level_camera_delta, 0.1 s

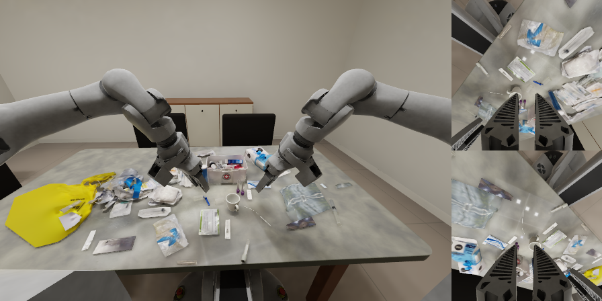R 140 396 484, -27 90 33, -76 0 -64, 44. L -91 397 483, 27 91 33, -77 0 64, 44. Base. Camera 574, 0 46 89, 100 0 0

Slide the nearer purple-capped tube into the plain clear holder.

R500500500500500500501 L500500500500500500501 B510499500
